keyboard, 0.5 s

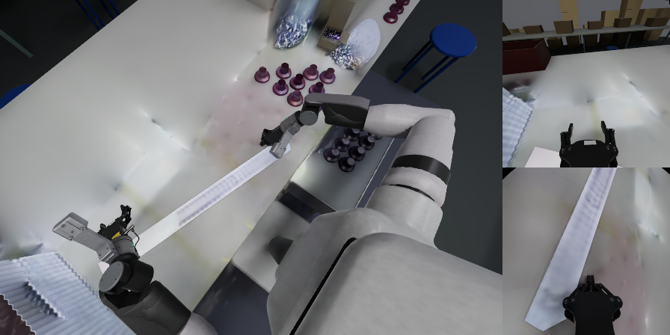R 51 794 354, -58 81 -8, -73 -48 48, 0. L -437 649 33, -61 59 53, 68 4 73, 70. Camera 805, 0 96 29, 100 0 0

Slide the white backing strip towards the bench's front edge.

R> d27 f3 s38
